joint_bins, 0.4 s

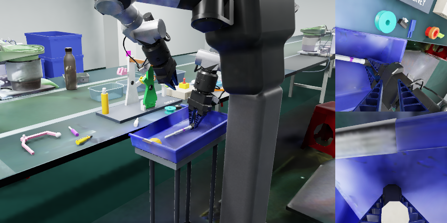R joints -65 -29 98 -115 147 -68 -57, 193 16 -22, 14 14 -98, -98 13 -12, 24. L joints -83 79 -98 -131 87 27 6, 256 67 148, 6 -57 -82, 29 -78 56, 25. Camera -569 1004 473, 64 -69 -33, -73 -68 1

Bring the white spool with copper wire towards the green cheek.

128 128 128 128 128 128 128 90 128 128 128 128 128 128 128 62
